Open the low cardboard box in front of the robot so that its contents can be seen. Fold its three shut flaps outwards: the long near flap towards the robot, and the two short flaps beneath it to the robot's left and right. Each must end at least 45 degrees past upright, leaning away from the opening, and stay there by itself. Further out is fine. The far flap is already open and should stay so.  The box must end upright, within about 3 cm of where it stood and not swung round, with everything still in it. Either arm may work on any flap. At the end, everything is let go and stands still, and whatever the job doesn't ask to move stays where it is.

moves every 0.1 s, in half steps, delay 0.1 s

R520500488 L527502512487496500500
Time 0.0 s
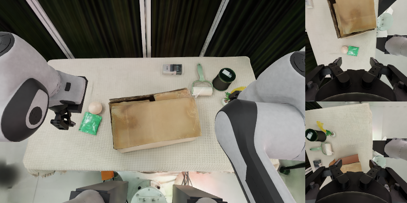C568 R562644288500600499493499400085e554559169 L436640297499600501494501400085e430558179

R542500477 L553506523473494498500
R539500478 L551504526477496499500
R535500479 L546504530480494499500
R539500478 L549502517477492497500
R538500479 L546504517478496498500
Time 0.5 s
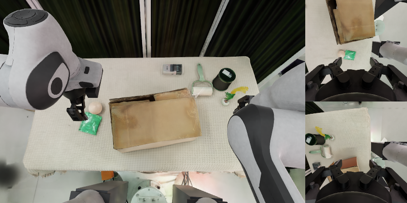C568 R570644283500600499493499400085e553561166 L447642301500599484499484401085e431553195

R536500478 L550510531477496499500
R537500476 L552508522474492497500
R538500479 L546502520478496498500
R538498479 L547510528480496499500
R539502478 L550508521476492498500
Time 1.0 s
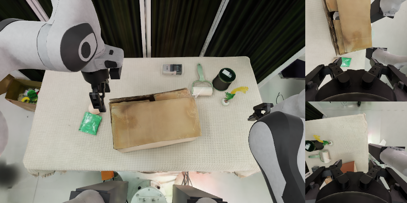C568 R580644278500600500493500400085e551563162 L459645307502593464502464407085e434550218

R535502479 L544506518478494498500
R536500478 L548514527480496499500
R537500476 L551512523476494498500
R536500478 L545510521478496498500
R535500479 L545518527480496499500
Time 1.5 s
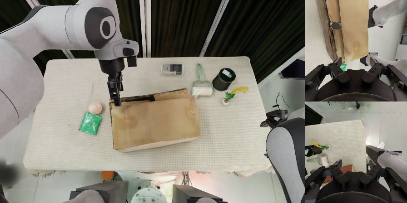C568 R589644272500600499493499400085e550565160 L471648312506584446506446416085e437554237

R532500483 L544514518480494499500
R538500479 L546512520478494498500
R520498488 L529512516487496500500
R512498492 L517506511490498500500
R515500491 L519500508490498500500
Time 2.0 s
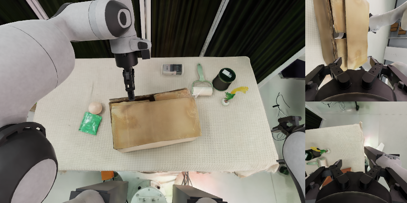C568 R596644268500600500493500400085e549565159 L481652316509575434509434426085e441561254

R520500488 L525508510488498498500
R516498490 L521514512490498500500
R511498493 L515504507494498501500
R511498493 L515498507496498499500
R512498492 L515504504493498499500
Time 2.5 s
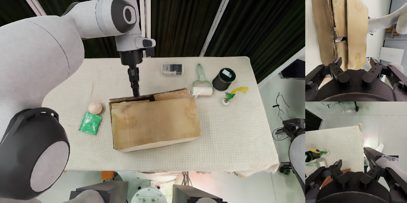C568 R599644267500600500493500400085e548566159 L485654318511570429510428431085e442565260

R511498493 L513510506493498499500
R509498495 L514508509494498501500
R507500495 L509500505
R505500497 L504496501
hold
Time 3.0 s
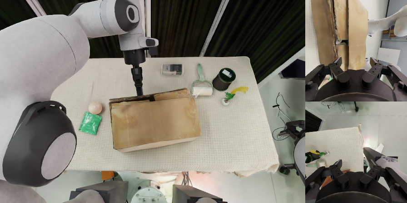C568 R601644265500600500493500400085e548566159 L487655319511567427511426434085e443568263

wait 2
L502520478
L504542457498500499500
L505540460
L504530470
L503522477
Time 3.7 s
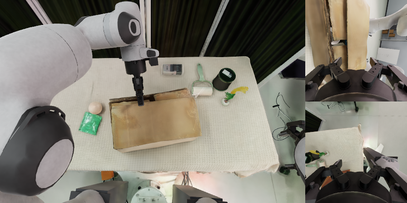C568 R602644265500600499493499400085e548566159 L488661312512566426511425435085e443566261

L505530465
L508532462
L508510462
L508492462
L504460473
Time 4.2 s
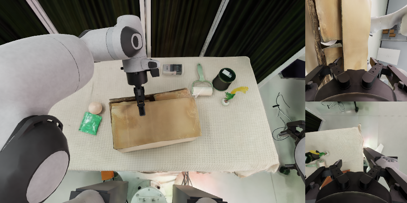C568 R602644265500600499493499400085e548566159 L489666304512566426511425435085e443563257

L504438483
L503416477
L505410465
L508414449498498499500
L509418438498496499500
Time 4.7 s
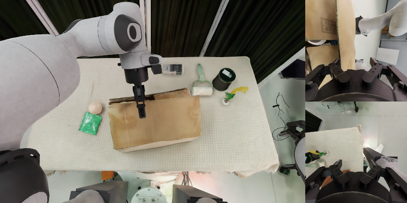C568 R602644265500600499493499400085e548566159 L491647296512566426510425434085e441557244

L516430427500480500500
L523436421502466501500
L522460422501466498500
L519480430501472498500
L520492441500474500500
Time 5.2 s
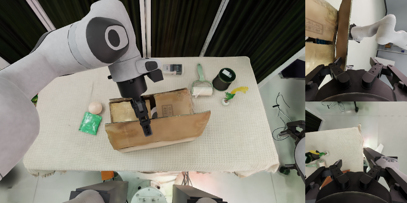C568 R602644265500600499493499400085e548566159 L495631278527566430524425438085e436551219

L521496437500472500500
L520498431501470498500
L517504441501476498500
L517506444501474498500
L523506444500468500500
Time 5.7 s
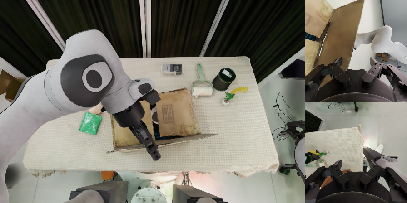C568 R602644265500600499493499400085e548566159 L500630262544566439538425446085e432552195

L516506456502476501500
L505506497502476501500
L503504541500468500500
L496508561500466497500
L495508560500468500500
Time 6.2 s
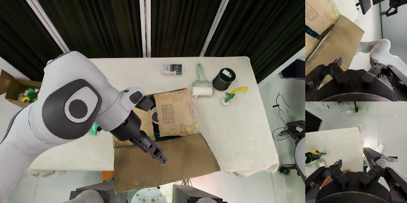C568 R602644265500600499493499400085e548566159 L502631262558566453552425459085e431557182

L498502553500478500500
L498508553500476500500
L499514561500466500500
L497526567501462498500
L499536558500464500500
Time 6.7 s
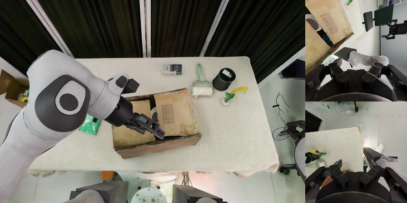C568 R602644265500600499493499400085e548566159 L501633277569566472561425475085e433556183

L501524534500480500500
L501528534500480500500
L499536546500472500500
L497540542502476501500
L502542533500480500500
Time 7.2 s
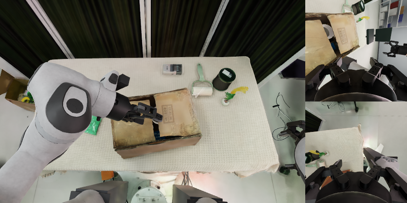C568 R602644265500600499493499400085e548566159 L500642289574566489566425491085e435555186

L500540541500476500500
L498552540502476501500
L502542530500482500500
L501528524501486498500
L500524518501490498500
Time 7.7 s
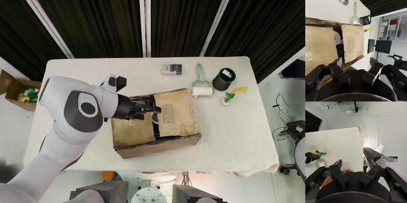C568 R602644265500600499493499400085e548566159 L500652298575566503566425504085e437553192

L500524516502492501500
L501518511502494501500
L502514510500494500500
L501512508500494500500
L500514510502494501500
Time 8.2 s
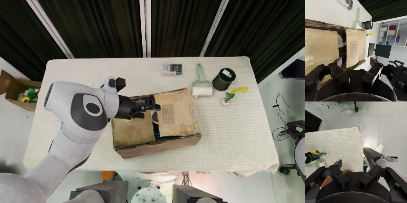C568 R602644265500600499493499400085e548566159 L499656301574566509566425509085e438552196

L502514510
L502514507500496500500
L502508504
hold
hold
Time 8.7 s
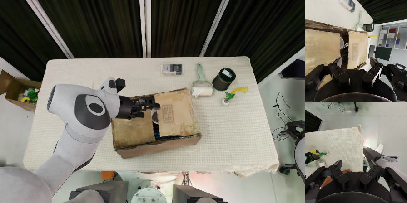C568 R602644265500600499493499400085e548566159 L499659303574566511565425511085e438552200

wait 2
L522520505
L543540507502502501500
L541540507
L532532511
L531528510
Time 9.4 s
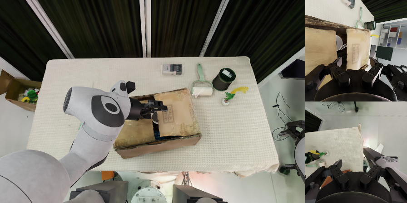C568 R602644265500600499493499400085e548566159 L506665304573567511566426510085e439551208

L540540505
L538538508
L524506512
L517486511
L511460506
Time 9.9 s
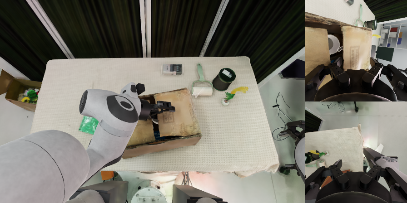C568 R602644265500600499493499400085e548566159 L514671305574567511566425510085e441551217

L507448501
L516428500498500509500
L524422502497500516500
L545420506496500527500
L556426507495500535500
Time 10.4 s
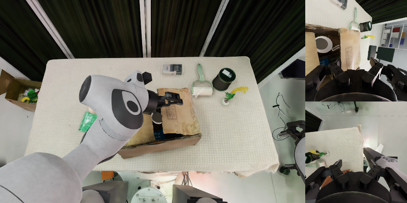C568 R602644265500600499493499400085e548566159 L520654306568572511571431511085e441551207

L572436513492500538500
L579440518494500536500
L573464521493500531500
L566480520495498525500
L560490515495500522500
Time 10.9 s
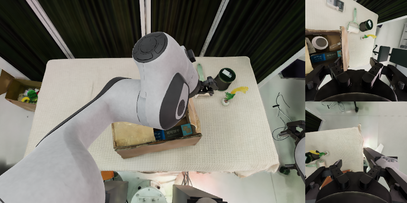C568 R602644265500600499493499400085e548566159 L539639309545589507588455513085e445551211

L538492510497500516500
L540494512497500516500
L547504512498500522500
L574502514495500525500
L543498517497498516500
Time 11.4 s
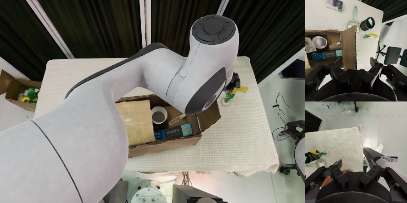C568 R602644265500600499493499400085e548566159 L553638310529596505595470514085e448554229

L534506518498498519500
L544512510497500526500
L561512511496500527500
L510512516496498530500
L458504507496498536500
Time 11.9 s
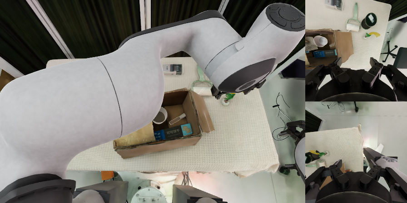C568 R602644265500600499493499400085e548566159 L565641312510600501598490514085e455563252

L435494491496498533500
L438502491497500526500
L424508495498500524500
L450502498500500516500
L454502493499500517500
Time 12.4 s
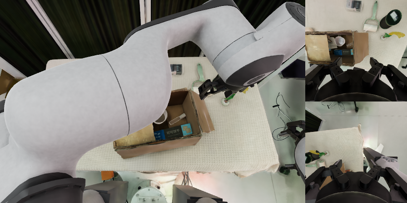C568 R602644265500600499493499400085e548566159 L550641310485599497598515515085e457564252

L438510491497500526500
L433512494497500526500
L441512493498500524500
L432518491497500529500
L441522493497500526500
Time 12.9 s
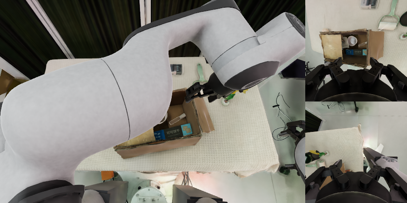C568 R602644265500600499493499400085e548566159 L536643307464593494592536514085e457564251

L450528495497500523500
L441532493497498526500
L444534493498498527500
L447536495498500524500
L445538494497500526500
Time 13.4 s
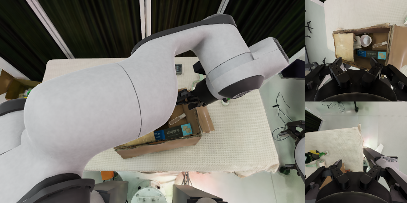C568 R602644265500600499493499400085e548566159 L521651304444583491582556512085e459565252

L447540495498500524500
L469526500499500514500
L476518501500500510500
L473516501500500513500
L470524499499500514500
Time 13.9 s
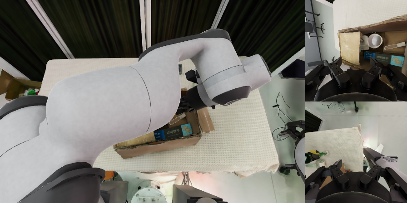C568 R602644265500600499493499400085e548566159 L512658302433573489572568511085e461567254

L480524499500500510500
L483512502501500508500
L483508502501500508500
L486510501499500507500
L487512503501500506500
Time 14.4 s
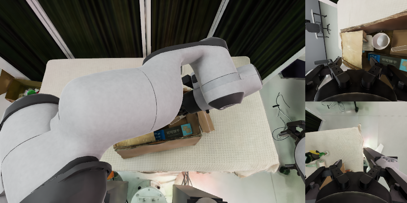C568 R602644265500600499493499400085e548566159 L507663301427567488567574510085e462569256

L485510503501500506500
L486508501499500507500
L490506502
L496504505
L498500506
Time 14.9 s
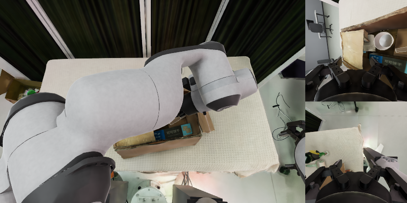C568 R602644265500600499493499400085e548566159 L505665300425564488564576509085e463570257

L496498505
L496500502
hold
hold
L476520498
L454538496
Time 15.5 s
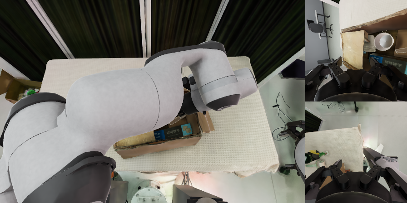C568 R602644265500600499493499400085e548566159 L504665301424564488563577510085e463570257

L460534495
L465528495
L467528493501498498500
L456536490
L458532494
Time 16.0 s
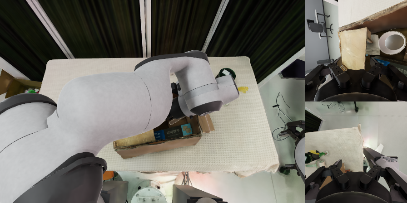C568 R602644265500600499493499400085e548566159 L494674299424564487563577510085e459567255

L468508495
L468496492
L478474495
L490458497
L494432498502500494500
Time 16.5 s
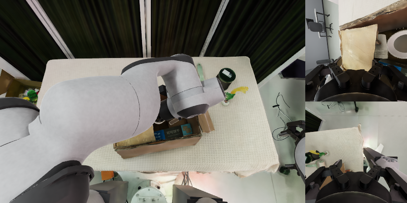C568 R602644265500600499493499400085e548566159 L487674298424564487563577511085e455563250

L487422494502500488500
L466414491502500478500
L453416488504500470500
L435424485507500467500
L426432480507500467500
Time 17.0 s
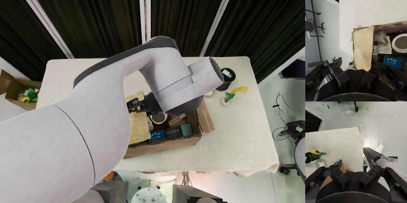C568 R602644265500600499493499400085e548566159 L480652298436576490575565513085e446553228

L427458482503500471500
L435474485502500476500
L442482489502500481500
L439484489504500480500
L433488487504500480500
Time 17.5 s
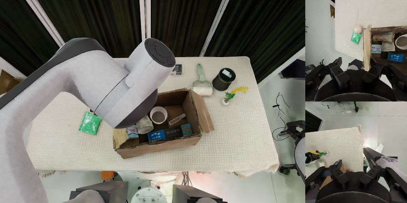C568 R602644265500600499493499400085e548566159 L462641294455589493588546514085e437552197

L432496485502500481500
L433502487504500483500
L436504486504500483500
L439506486504500483500
L462506492502500488500
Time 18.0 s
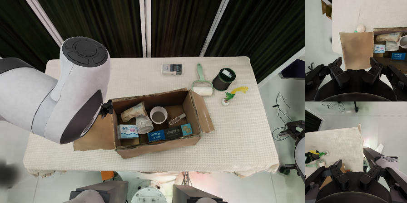C568 R602644265500600499493499400085e548566159 L445640291470595495594530516085e431557181

L473500496502500491500
L474498497501500493500
L467496493502498491500
L474498494502500491500
L484498494502500494500
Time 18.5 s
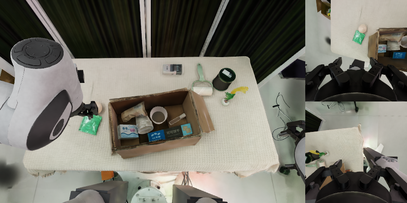C568 R602644265500600499493499400085e548566159 L436639290478597496596522516085e429560175

L487498497
L485500496501500496500
L485500496
L484500497501500496500
L487498497
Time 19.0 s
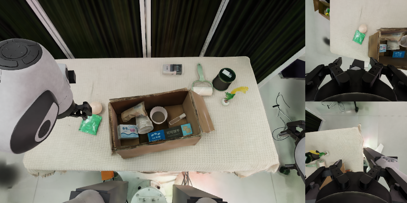C568 R602644265500600499493499400085e548566159 L433639289482598497597519516085e428561173

L491500498
L497500497
hold
hold
hold
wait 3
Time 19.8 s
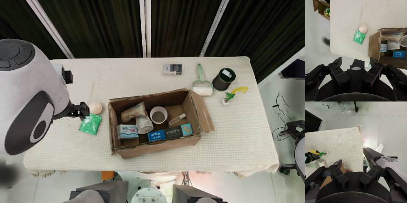C568 R602644265500600499493499400085e548566159 L431638289482598497597518516085e428562172

hold
hold
hold
hold
hold
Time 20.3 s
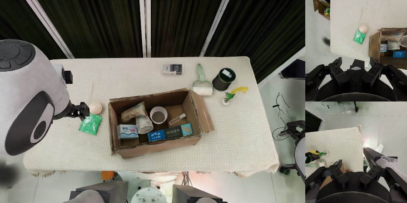C568 R602644265500600499493499400085e548566159 L431638289482598497597518516085e428562172

hold
hold
hold
hold
hold
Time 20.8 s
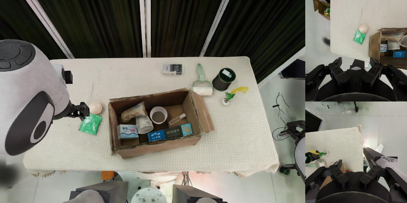C568 R602644265500600499493499400085e548566159 L431638289482598497597518516085e428562172

done
